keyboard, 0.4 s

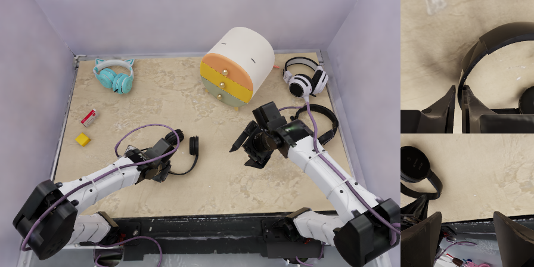R 122 766 255, -29 93 21, 74 36 -56, 63. L -139 874 233, -6 95 29, 40 -25 88, 7. Camera 898, -1 92 40, 100 1 0

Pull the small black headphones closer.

L> d5 r17 w9 e10 x7
